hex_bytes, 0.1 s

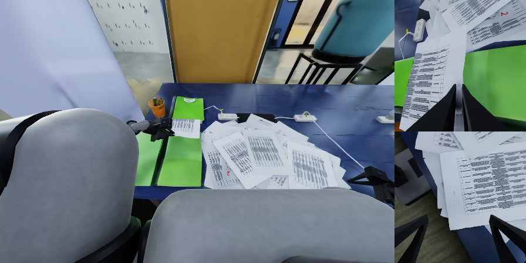R 611 531 161, -44 85 30, 56 -1 83, 89. L -129 450 404, 68 68 27, -2 39 -92, 8. Base. Camera 640, -1 73 68, 100 1 0

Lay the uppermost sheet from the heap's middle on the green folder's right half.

7FA7DC8208328117D90267BB94283D8917F688AFFF800800800
